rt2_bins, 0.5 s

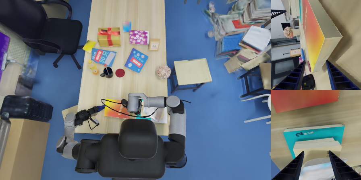R 314 -52 97, 5 -14 -99, 99 -11 7, 59. L 327 251 41, 42 -83 -37, -17 32 -93, 50. Camera 68 -12 1370, 30 0 -95, 2 -100 0

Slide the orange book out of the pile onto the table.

0 129 139 188 159 116 100 109 116 154 173 128 128 128 132
